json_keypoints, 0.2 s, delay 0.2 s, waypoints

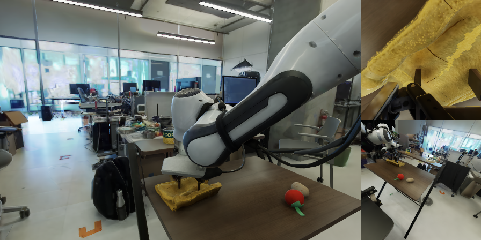R 778 249 22, 28 -18 -94, 55 84 0, 62. Camera 262 514 355, 90 -40 -17, -40 -92 2
{"arm": {"points": [744.3, 271.0, 135.1, 755.1, 214.9, 21.9, 800.1, 283.5, 21.9]}}

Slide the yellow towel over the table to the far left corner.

{"arm": {"points": [746.5, 269.6, 125.7, 755.9, 214.9, 11.9, 799.9, 283.1, 11.6]}}
